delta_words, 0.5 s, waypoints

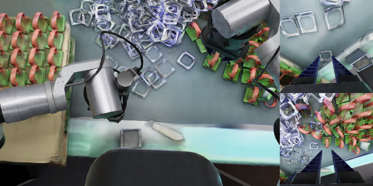R 209 1043 283, 0 100 0, 90 0 -44, 33. L -94 1116 147, 0 100 0, 69 0 -72, 44. Camera 1127, 0 99 17, 100 0 0

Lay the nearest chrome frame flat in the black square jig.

R left 1 tipaway 0 close 1 L up 14 near 2 cw 2 close 10
